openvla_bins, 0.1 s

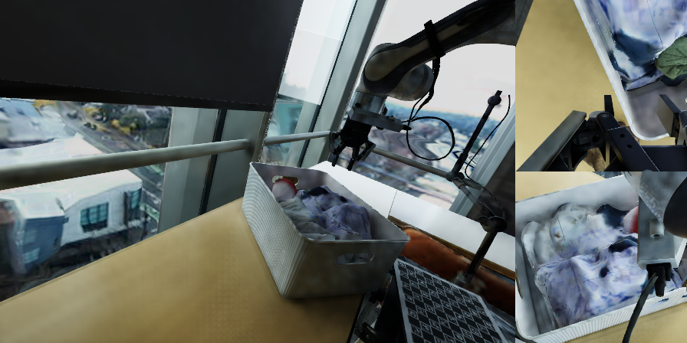R 264 -20 781, -25 90 35, -97 -26 -2, 46. Camera 408, 25 -90 -35

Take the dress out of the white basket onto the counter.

126 133 115 125 139 132 133
